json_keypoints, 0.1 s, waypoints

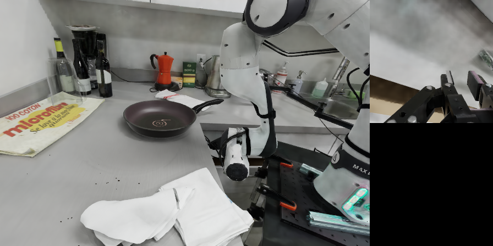R 331 -274 315, 13 -95 -29, -72 -29 63, 27. Camera 281 536 805, 35 -82 -45, -90 -43 9
{"arm": {"points": [315.4, -159.7, 349.4, 348.3, -266.8, 300.4, 314.7, -280.3, 329.8]}}

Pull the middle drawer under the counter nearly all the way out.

{"arm": {"points": [338.2, -176.6, 338.0, 383.8, -254.3, 255.4, 344.1, -275.7, 266.6]}}
